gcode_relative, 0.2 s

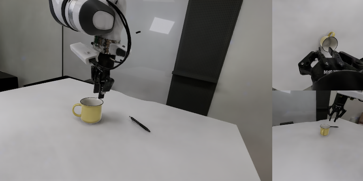R 610 23 145, 8 15 -99, 49 86 17, 41. Camera 116 -293 360, 90 30 -30, 35 -92 14

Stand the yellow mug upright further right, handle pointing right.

G91 G1 X1.5 Y2.3 Z-18.7
